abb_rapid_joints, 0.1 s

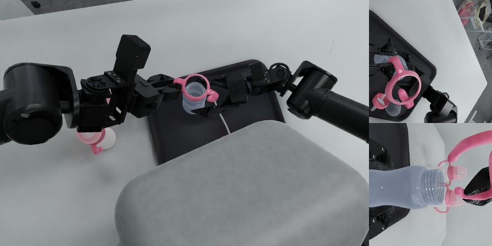R joints -28 -49 64 -85 -37 -21 48, 344 -29 64, 0 96 -26, 100 0 0, 58. L joints 91 118 81 -135 108 31 24, 358 9 199, 30 -64 -71, -77 -60 21, 10. Camera 148 25 826, 17 -3 -98, -17 -99 0
T_ROB_R: MoveAbsJ [-27.7,-48.8,64.3,-85.3,-36.7,-21.3,47.8], vmax, fine, tool0;
T_ROB_R: g_MoveTo 58.5;
T_ROB_L: MoveAbsJ [90.5,118.2,80.7,-134.6,107.8,31.3,23.9], vmax, fine, tool0;
T_ROB_L: g_MoveTo 9.9;

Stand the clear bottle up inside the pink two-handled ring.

T_ROB_R: MoveAbsJ [-27.7,-48.8,64.2,-85.2,-36.8,-21.3,47.9], vmax, fine, tool0;
T_ROB_R: g_MoveTo 18.4;
T_ROB_L: MoveAbsJ [90.4,118.7,80.7,-133.9,107.6,31.5,23.5], vmax, fine, tool0;
T_ROB_L: g_MoveTo 0.0;
